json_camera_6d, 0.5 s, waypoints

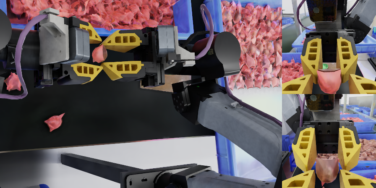R -53 -63 551, -87 0 -49, -5 -99 9, 23. L -73 -62 534, 87 1 49, 4 99 -9, 36. Camera 708, 49 -8 -87
{"right": {"position": [-0.053, -0.063, 0.551], "rotation": [0.485, -0.104, -0.868, -0.050, -0.995, 0.091], "gripper": 0.023}, "left": {"position": [-0.073, -0.062, 0.534], "rotation": [0.487, -0.101, -0.868, 0.043, 0.995, -0.092], "gripper": 0.036}}

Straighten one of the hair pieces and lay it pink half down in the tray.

{"right": {"position": [0.030, -0.050, 0.606], "rotation": [0.514, -0.296, -0.805, 0.266, -0.837, 0.478], "gripper": 0.019}, "left": {"position": [-0.140, -0.052, 0.532], "rotation": [0.435, -0.398, -0.808, 0.526, 0.840, -0.130], "gripper": 0.037}}
